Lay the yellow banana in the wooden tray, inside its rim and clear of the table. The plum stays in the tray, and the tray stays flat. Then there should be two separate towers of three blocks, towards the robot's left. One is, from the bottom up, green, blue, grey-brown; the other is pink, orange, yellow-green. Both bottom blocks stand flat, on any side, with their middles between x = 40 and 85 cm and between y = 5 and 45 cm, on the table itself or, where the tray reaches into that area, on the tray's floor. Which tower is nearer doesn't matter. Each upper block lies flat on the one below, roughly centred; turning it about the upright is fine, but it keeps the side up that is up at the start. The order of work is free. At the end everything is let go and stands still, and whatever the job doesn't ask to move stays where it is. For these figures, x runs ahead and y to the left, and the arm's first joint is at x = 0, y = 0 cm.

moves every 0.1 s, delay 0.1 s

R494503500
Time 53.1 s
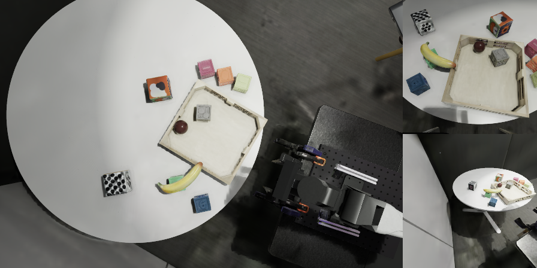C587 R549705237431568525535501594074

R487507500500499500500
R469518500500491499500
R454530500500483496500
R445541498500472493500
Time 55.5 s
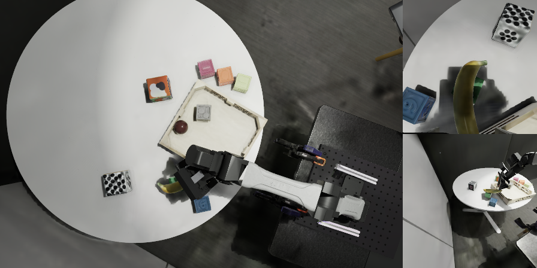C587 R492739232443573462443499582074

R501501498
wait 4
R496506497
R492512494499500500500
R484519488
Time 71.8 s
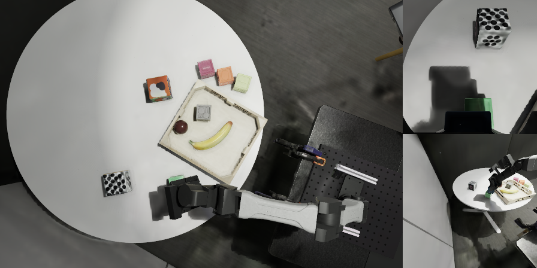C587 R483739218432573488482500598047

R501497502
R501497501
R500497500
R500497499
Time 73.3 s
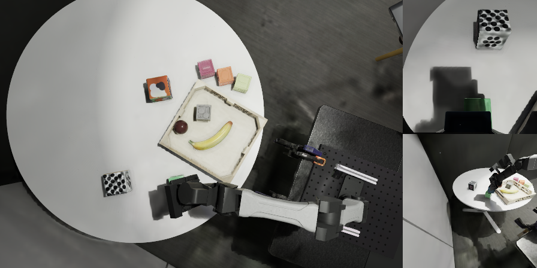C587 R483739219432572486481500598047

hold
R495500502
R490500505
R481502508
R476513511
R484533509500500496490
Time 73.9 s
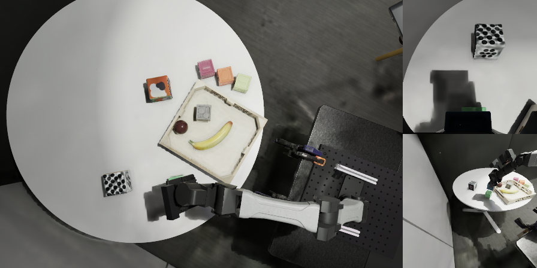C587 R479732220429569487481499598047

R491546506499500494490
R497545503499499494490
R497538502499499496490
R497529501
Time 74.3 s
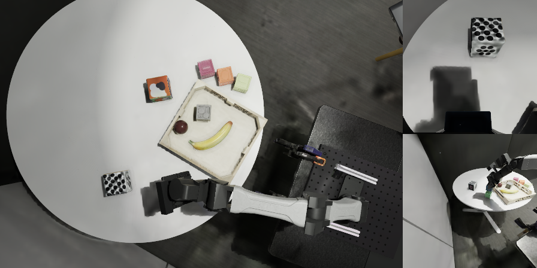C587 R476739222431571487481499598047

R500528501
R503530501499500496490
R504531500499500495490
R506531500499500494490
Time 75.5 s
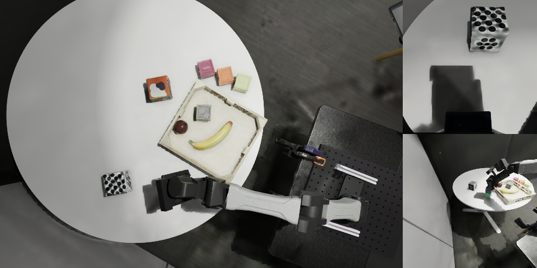C587 R476746222432572487481500598047

hold
hold
R500500500500500500527
R500500500500500500527
R500499500500500500526
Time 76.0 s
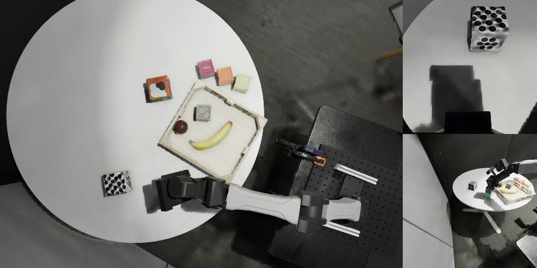C587 R476746222432572487481500598058

R500500500500500500505
hold
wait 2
R500478500500500503500
R500456500501500506500
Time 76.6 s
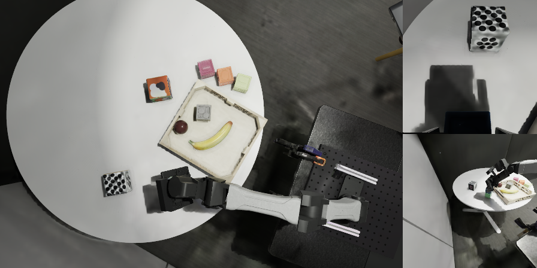C587 R476746222433573487481500598074

R507435502501500506500
R512412505501501509500
R516405517502502513500
R520406528503503517500
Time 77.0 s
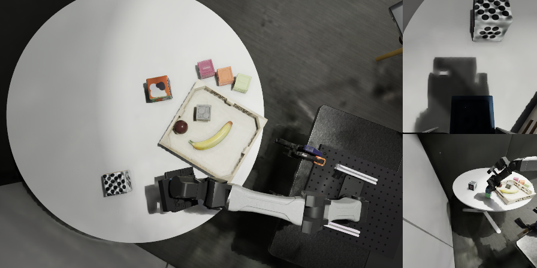C587 R481741222437577486481502598074

R535435545502505513500
R547470557501506507500
R552500565500507502500
R550514567500507501500
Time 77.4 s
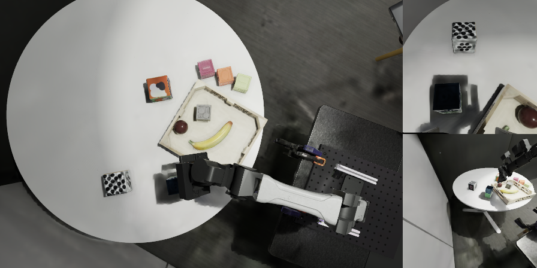C587 R492725239429570493489499599074

R546511564500506503500
R543502562501506505500
R537495561502504507500
R534494561503504508500
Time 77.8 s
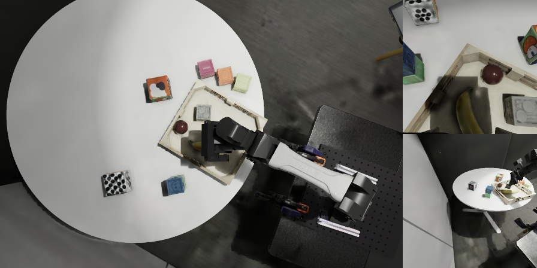C587 R509738263431573499501502600074

R521492558504502509500
R510494554505500508500
R495504536503498506500
R485514523502497504500
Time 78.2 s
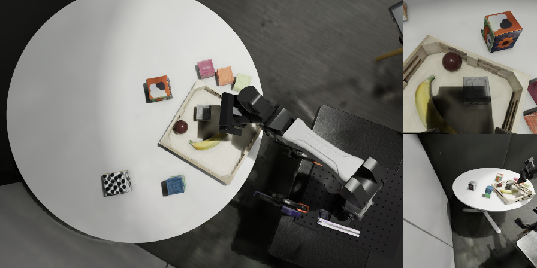C587 R518740284427569506508500600074

R484517507500497502500
R484513499500497501500
R486500499501498502500
R486490500503498504500
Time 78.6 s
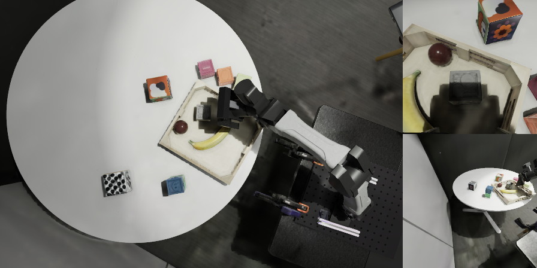C587 R517749288429570504508503600074

R487485500503498505500
R489486500503499504500
R490486500503499504500
R490486500503499504500
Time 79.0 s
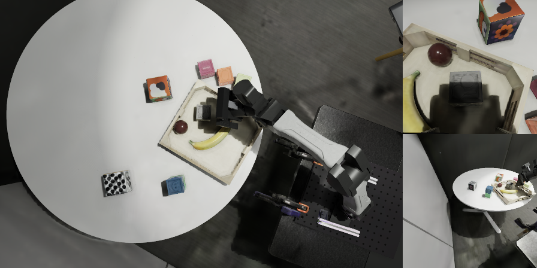C587 R516750288429570504507502600074

R491487499502499503500
R494489500
R496491500
R499495500
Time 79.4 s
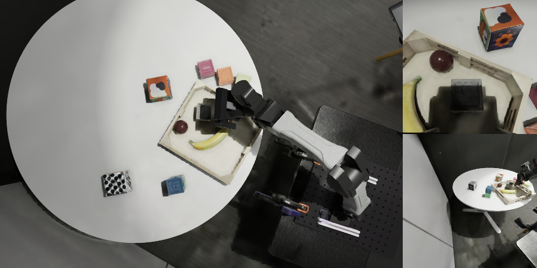C587 R514748288427568504506500600074

R500497500
R501497500
R500497500
R500497500
R500497500
R500497500
R500497500
R500497500
R500497500
R500498500
R500497500
R500498500
R500498500
R500498500
R500498500
R495501500
R491504500
R480512501501499501500
R472523500500498501500
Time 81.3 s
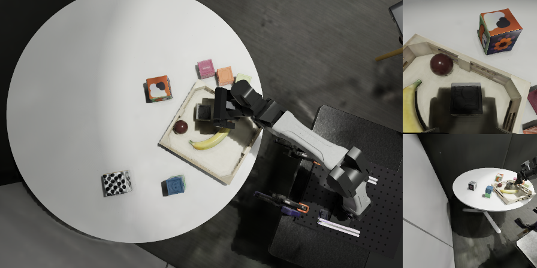C587 R512745288426567505506499600074

R472536500
R478551498496500495500
R486554498495501493500
R489547500496501494500
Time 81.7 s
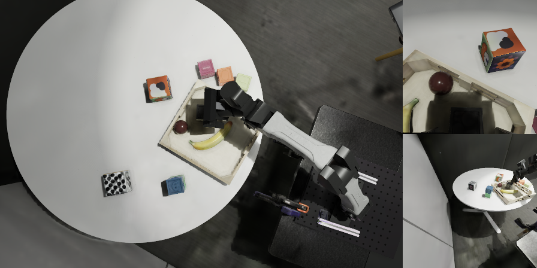C587 R502746288422563504503498600074

R494538502498502495500
R497534502498502495500
R501533502498502495500
R502533502498502495500
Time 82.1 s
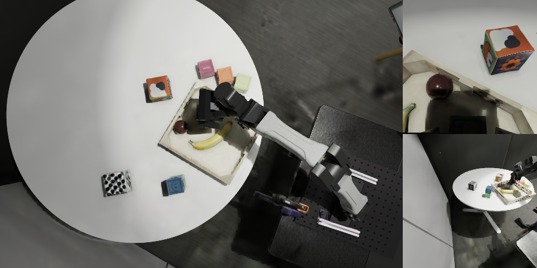C587 R499749288422563503503498600074

R503534501498502494500
R503534501498502494500
R503534501498502494500
R503534501498501494500
R504530500498501495500
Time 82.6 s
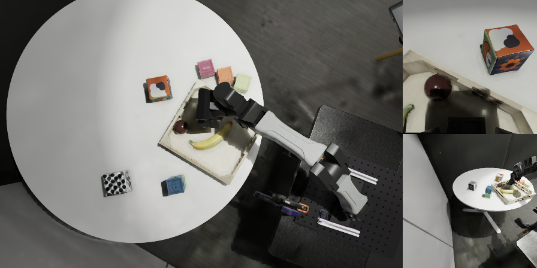C587 R499751289423564503504499600074

R503519500499501496500
R502506500
hold
hold
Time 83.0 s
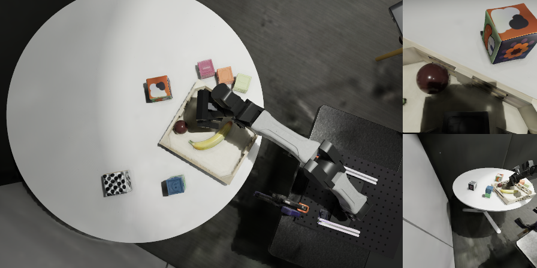C587 R500758289426567503505500600074

hold
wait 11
R500499500500500501460
R500499500500500501460
R500499500500500501460
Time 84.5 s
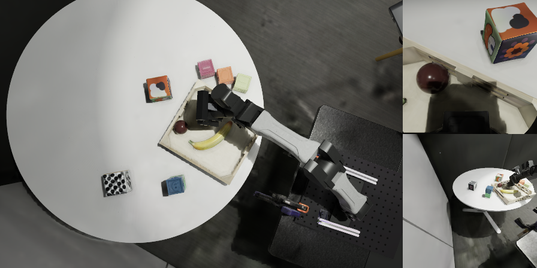C587 R500758288426567503505500600053

R500499500500500500460
R500499499500500500460
R500499500500500501460
R498478501502500503490
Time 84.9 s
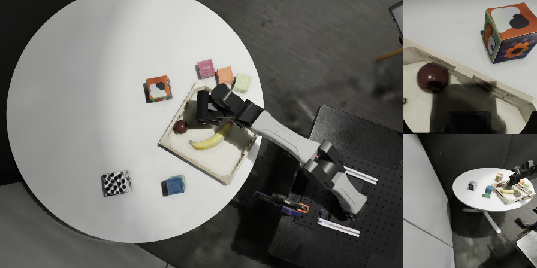C587 R500758288426567503505500600048

R497457502503500505490
R499446500503500504490
R499437500504499505490
R498432489504498506490
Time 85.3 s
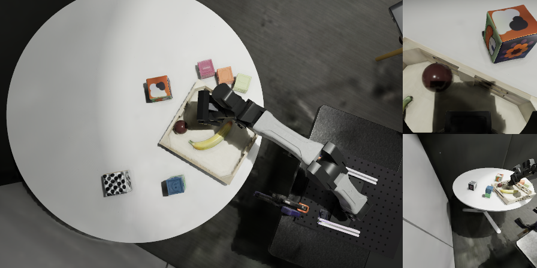C587 R501754287427568503505501600048

R498432475503497505490
R496442451502494503490
R494455431501492501490
R494473420499492498490
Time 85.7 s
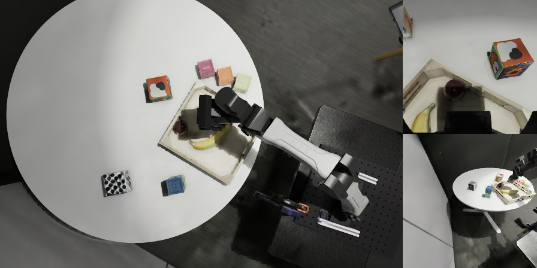C587 R500735279424565502500498600048

R495485419497492496490
R495485422498494497490
R495479425499495498490
R488467430500496501490
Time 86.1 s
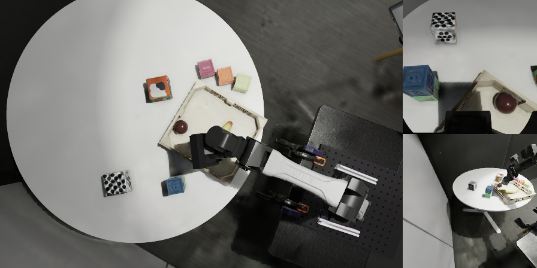C587 R496730250426567490487500599048

R480459435501497504490
R475471451501499504490
R472483466501501503490
R478500483500503500490
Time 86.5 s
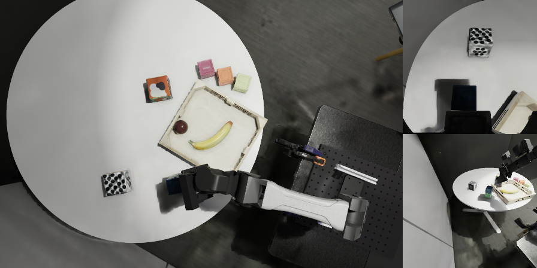C587 R489721226426565484478499597048

R484520494499504496490
R492528503499504493490
R495523506499504495490
R496511506500503498490
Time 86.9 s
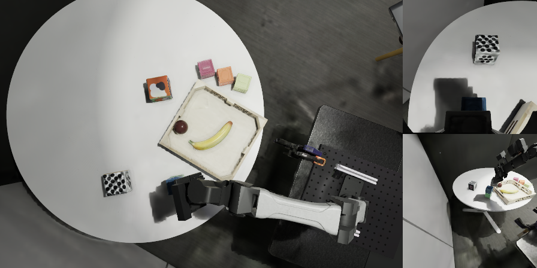C587 R486723221426566484478500598048

R496503505
R496503505
R496503505
R496503504
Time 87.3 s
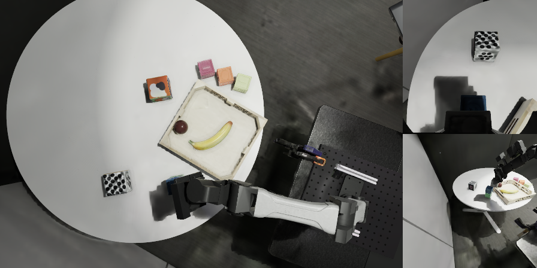C587 R486724222427567485479500598048

R496503502
R498504501
R499503501
hold
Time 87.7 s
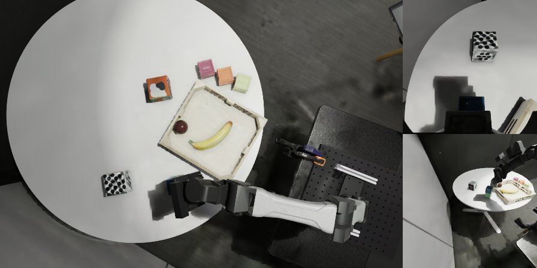C587 R485724222427567486480500598048

hold
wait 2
R493499500
R487499500
R481503500
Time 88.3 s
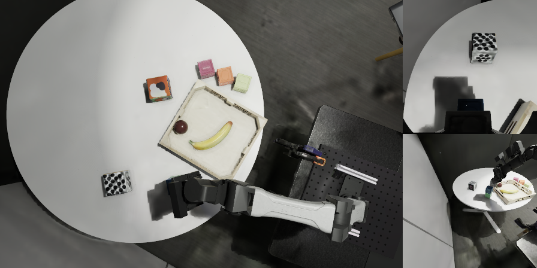C587 R483724223426566486481499598048

R479507500
R483515500
R490521499
R497522498
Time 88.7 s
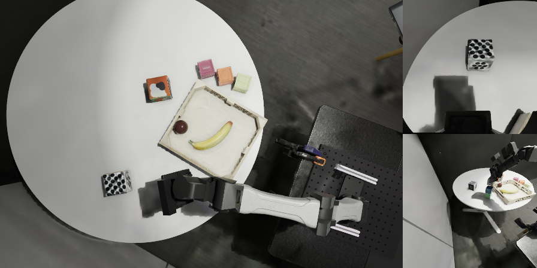C587 R476726224426566486481499598048

R499519498
R504519496499500497490
R507521496499500495490
R507516496499500496490
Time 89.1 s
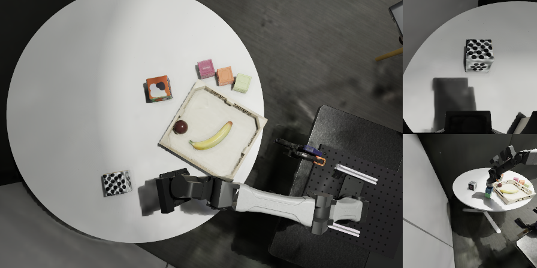C587 R474729225425564487482499598048

R506513496499500497490
R507513496499500496490
R507510496500499496490
R506509496500499497490
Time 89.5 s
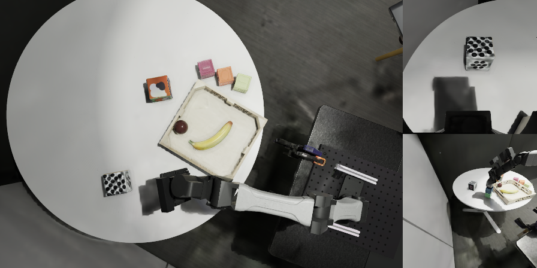C587 R474730224425565487482499598048

R506508496500499497490
R505505497
R502499497
R502499497
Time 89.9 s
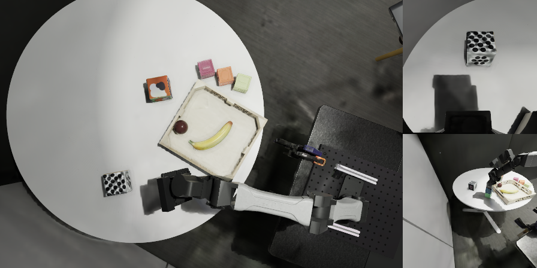C587 R475733224427567487482500598048

R502498498
R502498498
R501498499
R501498499
R501497499
R501497499
R501498499
R501498499
R501498500
R500498500
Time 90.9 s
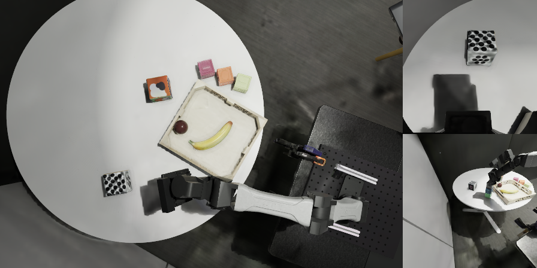C587 R475733224427567487482499598048

hold
R500498500
R500498500
R500498500
R500498501
hold
R500498500500500500527
R500498500500500500527
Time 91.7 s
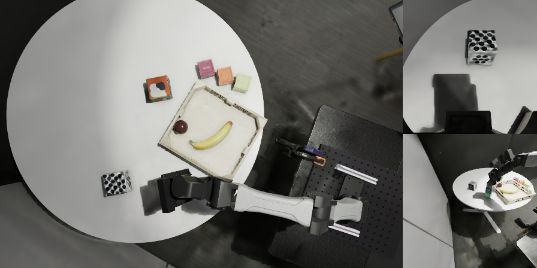C587 R476733224427567487482499598048

R499498501500500501525
R497497501
R497497501
R497495501
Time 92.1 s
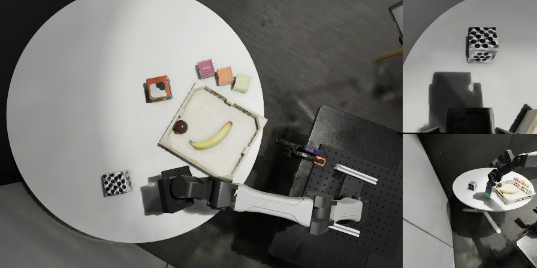C587 R476734223428568486482500598074

R497495501
R499473501500500504500
R502452500501500506500
R508433503501502507500
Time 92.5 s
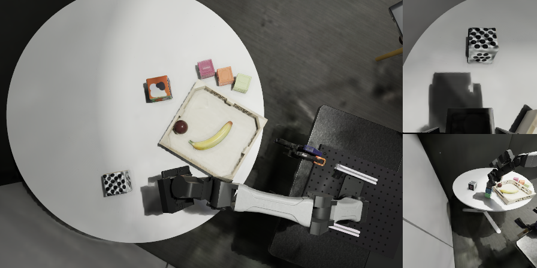C587 R477733223428568486482500598074

R511419506501503509500
R514429517501507510500
R516447528501511509500
R523484549499518505500
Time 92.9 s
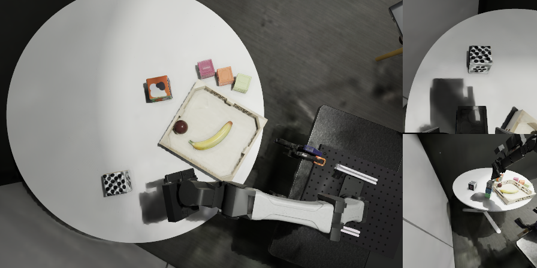C587 R480711223423562488482498598074

R529518569497524501500
R531544582496530498500
R531554584496533497500
R531549578496535499500
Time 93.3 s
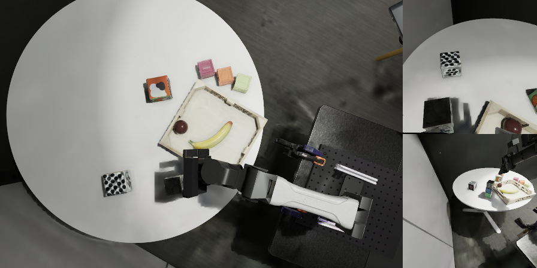C587 R488711243417555505504497600074

R531539573497536501500
R533530574498538503500
R535526576500539504500
R537528578500539504500
